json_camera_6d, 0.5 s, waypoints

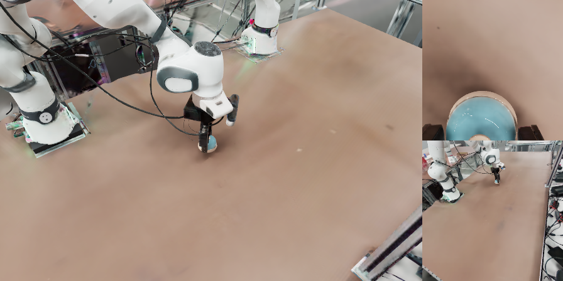R -15 4 1027, -1 66 75, -16 74 -66, 59. Camera 796, 0 -68 -73
{"arm": {"position": [-0.015, 0.004, 1.027], "rotation": [0.987, 0.123, -0.100, -0.158, 0.737, -0.657], "gripper": 0.059}}

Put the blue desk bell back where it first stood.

{"arm": {"position": [-0.008, 0.021, 1.042], "rotation": [0.987, 0.120, -0.103, -0.158, 0.723, -0.673], "gripper": 0.019}}
